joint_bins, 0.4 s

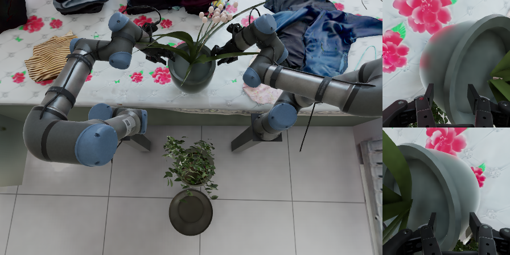R joints -36 -71 -136 -34 109 58, 282 -110 221, 0 55 -84, 0 -84 -55, 50. L joints -96 -66 -133 -67 57 -8, 283 114 220, 0 -55 -84, 0 -84 55, 50. Camera -276 8 1126, 24 -1 -97, 0 -100 1

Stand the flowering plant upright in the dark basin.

129 126 127 131 128 129 146 127 126 127 132 128 127 145
